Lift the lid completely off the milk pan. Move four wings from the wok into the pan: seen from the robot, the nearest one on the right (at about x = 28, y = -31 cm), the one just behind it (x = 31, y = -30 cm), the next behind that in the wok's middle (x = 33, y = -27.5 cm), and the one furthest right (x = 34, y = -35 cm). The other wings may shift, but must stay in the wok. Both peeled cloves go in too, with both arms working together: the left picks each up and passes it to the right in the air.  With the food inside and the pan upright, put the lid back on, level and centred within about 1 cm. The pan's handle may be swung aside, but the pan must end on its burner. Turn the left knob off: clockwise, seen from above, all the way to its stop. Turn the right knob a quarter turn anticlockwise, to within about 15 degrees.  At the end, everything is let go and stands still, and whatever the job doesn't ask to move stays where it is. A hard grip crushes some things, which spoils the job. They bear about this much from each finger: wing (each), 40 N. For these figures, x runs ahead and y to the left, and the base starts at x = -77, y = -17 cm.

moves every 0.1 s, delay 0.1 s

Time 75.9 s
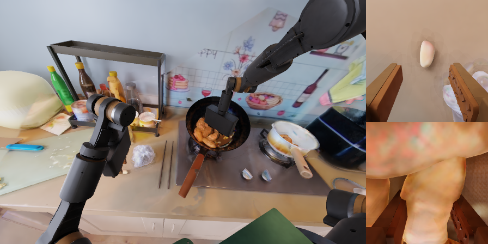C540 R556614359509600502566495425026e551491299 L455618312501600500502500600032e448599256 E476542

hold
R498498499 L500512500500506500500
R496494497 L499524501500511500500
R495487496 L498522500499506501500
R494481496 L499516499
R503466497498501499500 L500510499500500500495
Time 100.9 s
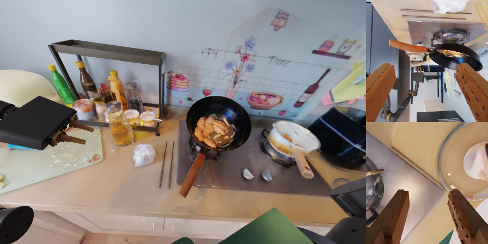C541 R692585311508599515559507419029e637477253 L436580315588547506493500600042e397598260 E476542

R530529474500501501508
R528533476500500501506
R527535476500500500507
R527535476500500500505
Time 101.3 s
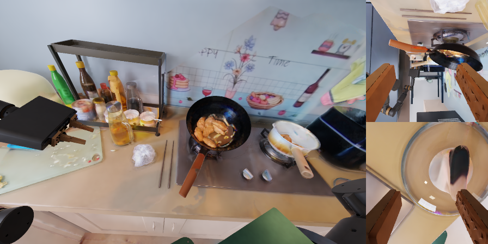C541 R706598299508599515558507419041e648485247 L436580315588547506493500600042e397598260 E476542

R514520487
R502505498
hold
hold
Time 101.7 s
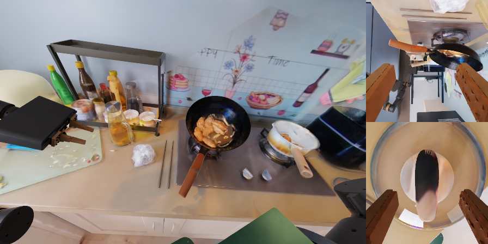C541 R711605294508599515559507419044e655490245 L436580315588547506493500600042e397598260 E476542

hold
R500512502
R499524503
R498522502500500500494
R499517501500501500494
R499510500500501500487
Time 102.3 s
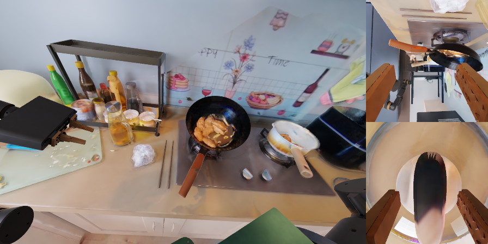C541 R711612296509598515558507419040e657492246 L436580315588547506493500600042e397598260 E476542

R499504500500500501487
R500500500500500501487
R500499500500500500487
R500500500500500500487
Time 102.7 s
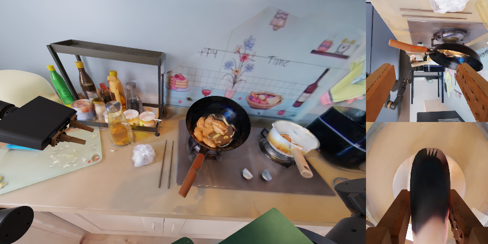C541 R711614295508599515558507419020e659493247 L436580315588547506493500600042e397598260 E476542

R500501500500500500489
R500500500500500500494
R500500500500500500494
R500500500500500500494
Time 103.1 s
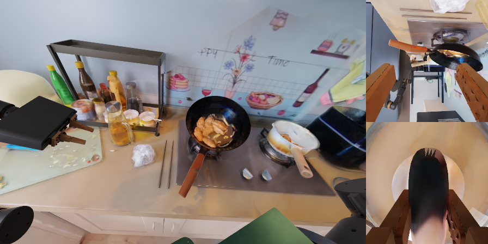C541 R711614295508599515558507419020e659493247 L436580315588547506493500600042e397598260 E476542

R500500500500500500504
R499486501
R498471502
R496463505
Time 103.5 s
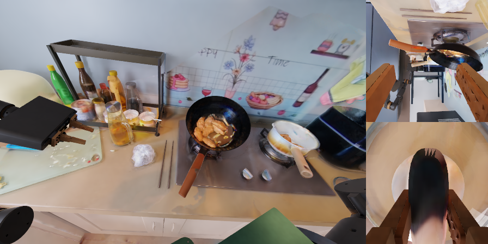C541 R710611295507599515558508419020e657492246 L436580315588547506493500600042e397598260 E476542

R493459508
R488454512
R484450516
R483449518
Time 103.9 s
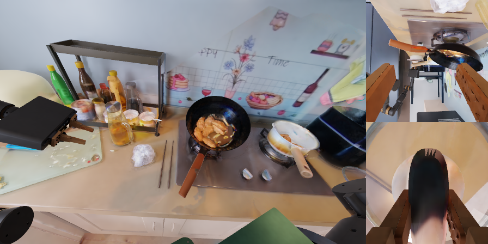C541 R704589301507599515558508419020e645483248 L436580315588547506493500600042e397598260 E476542

R482449518
R475459524
R468469531
R462484535
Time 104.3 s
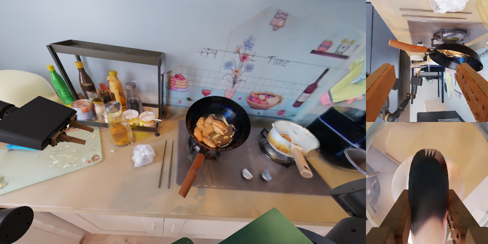C541 R693571312508599515558508419020e633476253 L436580315588547506493500600042e397598260 E476542

R460496537
R458499538
R458500538
R459500538
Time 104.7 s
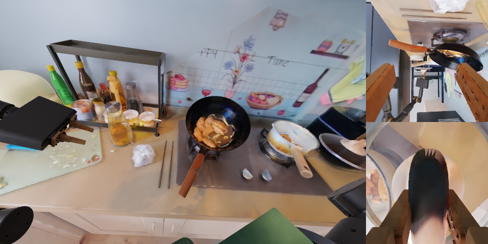C540 R675570329508599515558508419020e622472262 L436580315588547506493500600042e397598260 E476542

R459500538
R459500537
R459500537
R465505532
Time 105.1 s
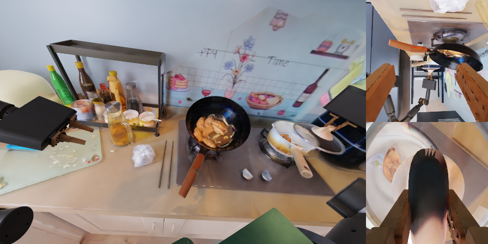C540 R659570343508599515558508419020e614470272 L436580315588547506493500600042e397598260 E476542

R472509526
R486513513
R497517502
R499513500
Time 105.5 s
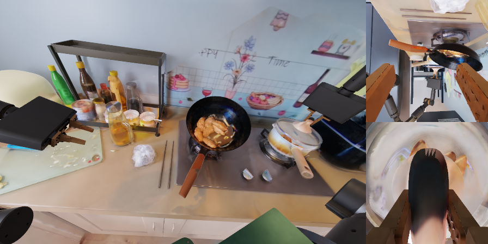C540 R650575352508599515558507419020e609471280 L436580315588547506493500600042e397598260 E476542

R500508500
R500507500
R500507500
R500504499
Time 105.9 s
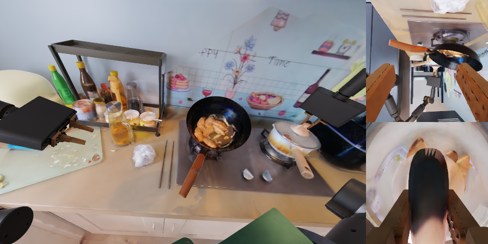C540 R650578352508599515558507419020e610471281 L436580315588547506493500600042e397598260 E476542

hold
hold
hold
R500499500500499500514
R500499500500499500512
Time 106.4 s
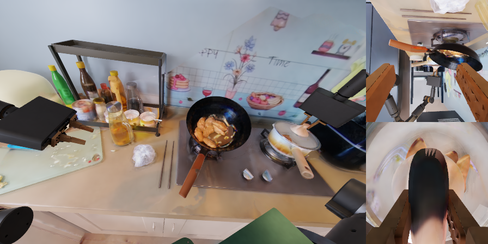C540 R650579352508599515558507419023e610472281 L436580315588547506493500600042e397598260 E476542

R501498500501500500514
R500496500500500500507
R500477500
R501459500
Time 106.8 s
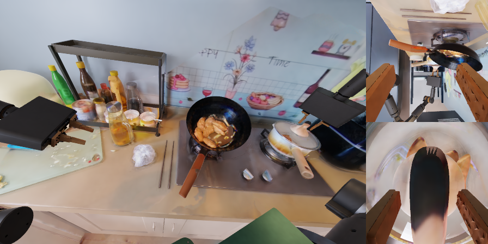C540 R650576352508599514558507419040e610471281 L436580315588547506493500600042e397598260 E476542

R501473501
R501494501
hold
hold
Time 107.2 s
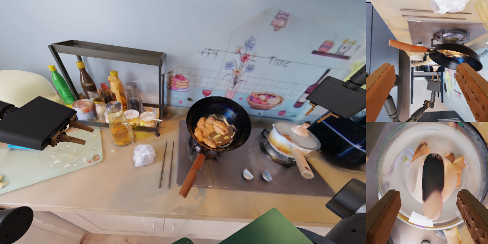C540 R650567353508598515559508419040e607470275 L436580315588547506493500600042e397598260 E476542

R477502485499487500500
R455505471497474500500
R449505468496472499495
R449505468497472499495
R449505468497471500495
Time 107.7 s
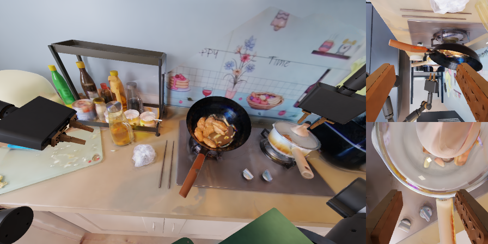C541 R632570341504599512583503445037e605468266 L436580315588547506493500600042e397598260 E476542

R449505468496471499500
R450508469496472499495
R452510470497472500500
R458519474497474500500
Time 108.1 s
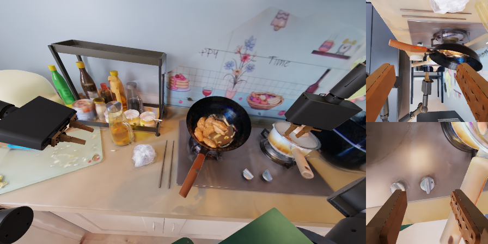C541 R609574327500600507599501486030e602467254 L436580315588547506493500600042e397598260 E476542

R463527478497476499500
R471536482497481499500
R477542487498486500500
R481546489497487500500
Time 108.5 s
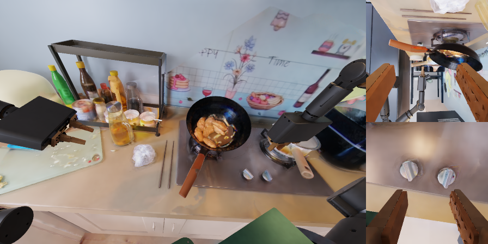C541 R594589319500600504598500521030e603467258 L436580315588547506493500600042e397598260 E476542

R484548490497487500500
R485548490497488500500
R485548490497488499500
R492527493498493500500
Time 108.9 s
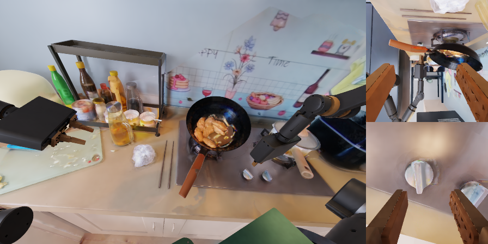C540 R587610316500600502592499540030e603469276 L436580315588547506493500600042e397598260 E476542

R499506495
hold
hold
hold
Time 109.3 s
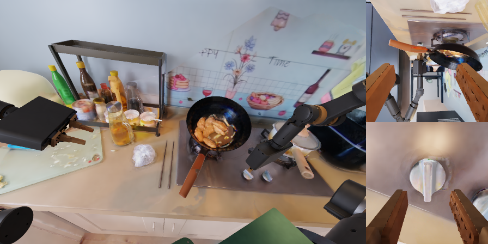C540 R586612314500600500591501541030e602471285 L436580315588547506493500600042e397598260 E476542

R500510501500501500500
R500520500
R500519498499501499495
R500515498499501499495
R500509499500500500491
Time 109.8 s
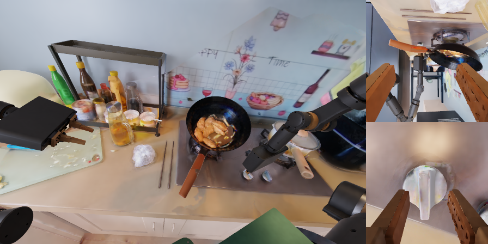C540 R586619315500600500592499540026e602473292 L436580315588547506493500600042e397598260 E476542

R500505499500500500491
R500501500500500500491
R500499499500500500491
R500500500500508500493
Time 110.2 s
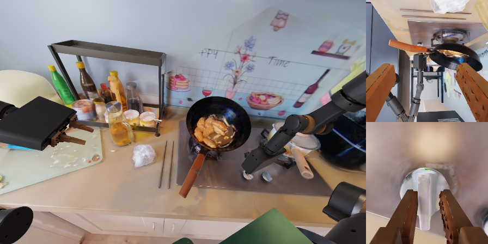C540 R586621315500600500592500540011e601475295 L436580315588547506493500600042e397598260 E476542

R500501500500515500495
R501501500500516500495
R500500500500516500495
R500500500500516500495
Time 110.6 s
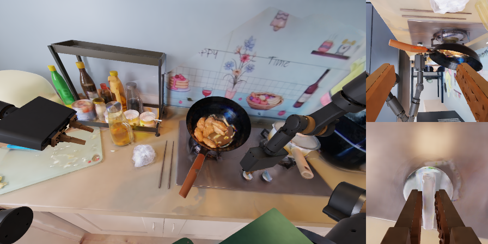C540 R586621314500600500598500520008e600474294 L436580315588547506493500600042e397598260 E476542

R501500500500516500505
R500500500500516500500
R500500500500516500500
R501500500500509500500
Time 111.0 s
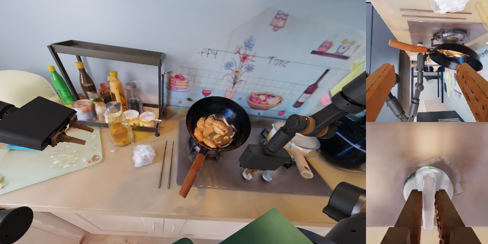C540 R586621315500600500600500493009e598474294 L436580315588547506493500600042e397598260 E476542

R501500500500504500500
hold
hold
R500499500500499500514
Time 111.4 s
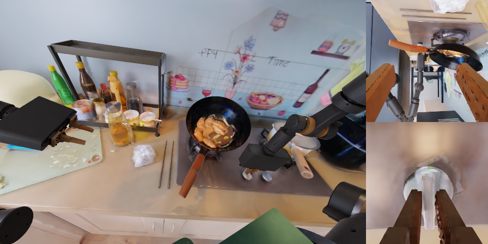C540 R586621314500600500600500492009e597474294 L436580315588547506493500600042e397598260 E476542

R500499500500496500509
R500494500500494500508
R500489500500494500500
R504486502496487496506
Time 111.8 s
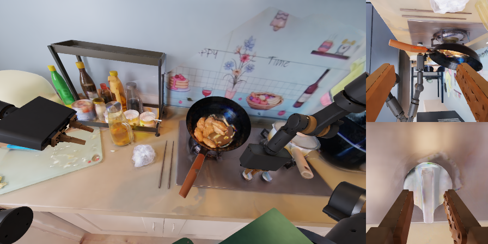C540 R586618314500600499600500496023e595473291 L436580315588547506493500600042e397598260 E476542

R508485503492479492500
R512486505491477490500
R514488505491477490500
R523493504491477490500
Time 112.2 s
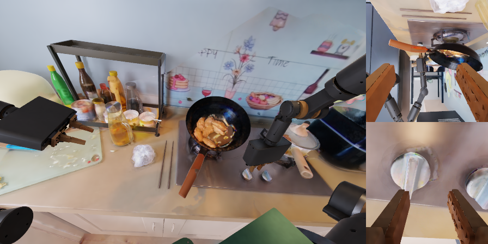C540 R590613315513599489596490525027e588472288 L436580315588547506493500600042e397598260 E476542

R531497502491478490500
R534499501490478491505
R534499500490478491505
R519500500495488495500
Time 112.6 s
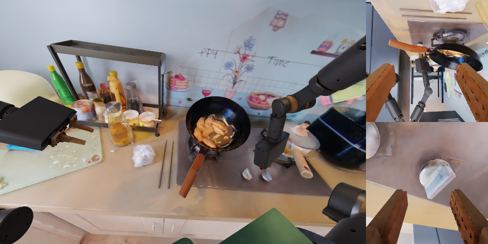C540 R606611315535592482577483562031e582475292 L436580315588547506493500600042e397598260 E476542

R504500500
hold
hold
R502508499
R504516498
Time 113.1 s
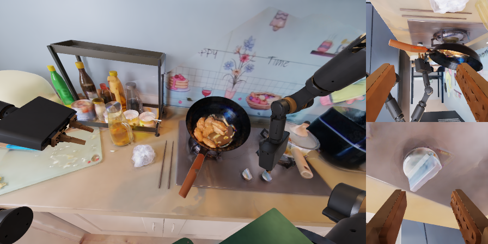C540 R607612315536592482575483564031e581476294 L436580315588547506493500600042e397598260 E476542

R505516496
R505514496
R503509497498498500495
R502505498497496500495
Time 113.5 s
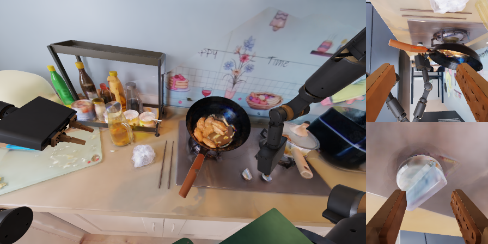C540 R609618314536591482575483564029e581479300 L436580315588547506493500600042e397598260 E476542

R501503500496490502491
R500503500494484503491
R499503500492480504491
R500502500490476505491
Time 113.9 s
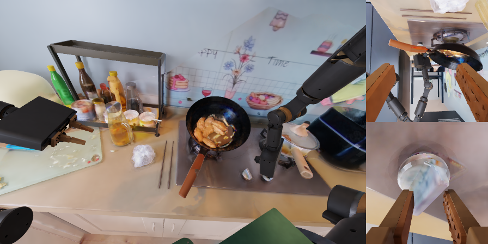C540 R609620314537591482559493581017e584480303 L436580315588547506493500600042e397598260 E476542

R499501500489474506492
R499500500489473506493
R499500500490476505495
R499501501492479504495
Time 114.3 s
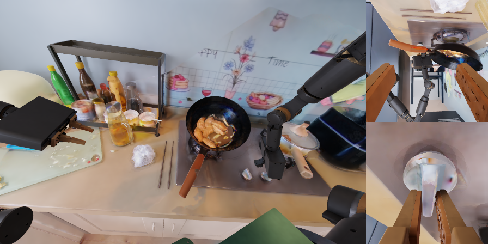C540 R609620314536591481527509596009e590480305 L436580315588547506493500600042e397598260 E476542

R500501501495486503495
R500500500497493502495
R500500500498497501505
hold
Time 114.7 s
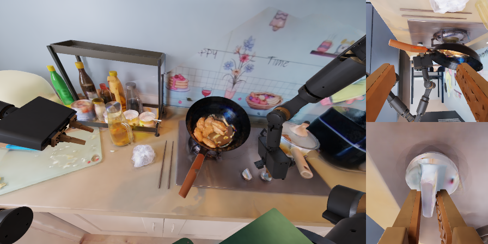C540 R609620314536591481512516598010e594480306 L436580315588547506493500600042e397598260 E476542

hold
hold
R499499500500499500514
R499499500500499500508
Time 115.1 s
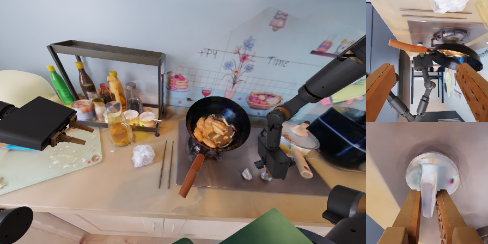C540 R609620314536591481511516598016e594480305 L436580315588547506493500600042e397598260 E476542

R498493501500499500509
R495488503500499500506
R491479505500500500506
R488472505
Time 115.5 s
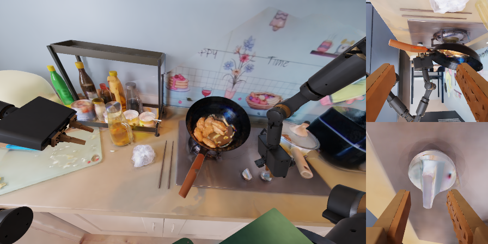C540 R608616314537591481510517598026e595478302 L436580315588547506493500600042e397598260 E476542

R485471504503499504507
R483471500505499508506
R481472495506500511511
R480473493506500513509
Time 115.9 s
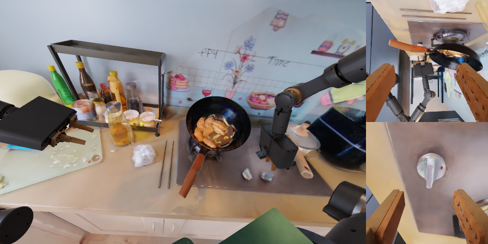C540 R600602315527595486508512599040e605472285 L436580315588547506493500600042e397598260 E476542

R480473492507500514511
R480473492507500514508
R480473492507499514511
R480473492507499514508
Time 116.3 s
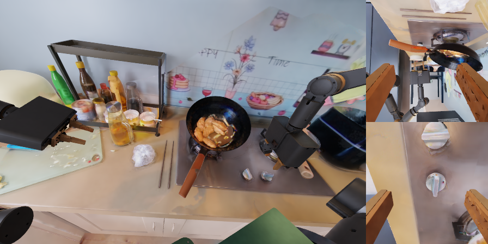C540 R592591311507600496506503600057e621470267 L436580315588547506493500600042e397598260 E476542

R489484495504500507500
R498496499
hold
hold
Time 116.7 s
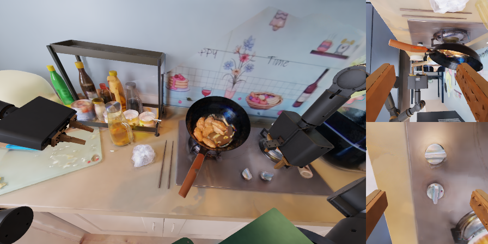C540 R589586310500600500506500600060e629472259 L436580315588547506493500600042e397598260 E476542

hold
hold
hold
hold
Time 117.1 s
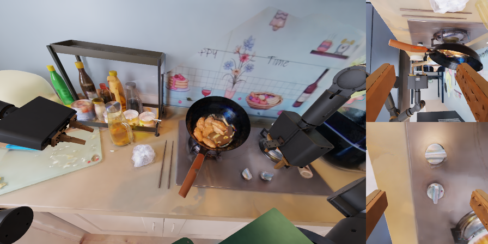C540 R589586310500600500506500600060e629472259 L436580315588547506493500600042e397598260 E476542

hold
hold
hold
hold
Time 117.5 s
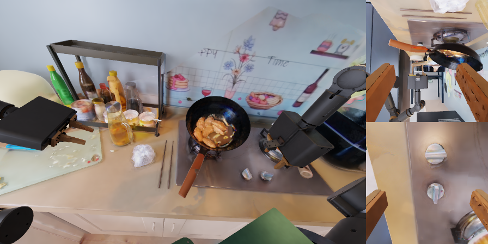C540 R589586310500600500506500600060e629472259 L436580315588547506493500600042e397598260 E476542

hold
hold
hold
hold
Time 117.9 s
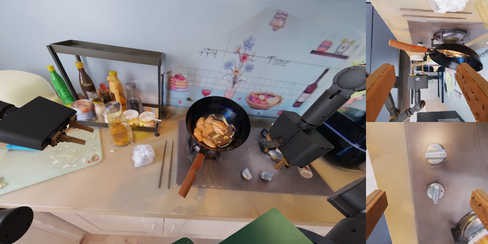C540 R589586310500600500506500600060e629472259 L436580315588547506493500600042e397598260 E476542

done
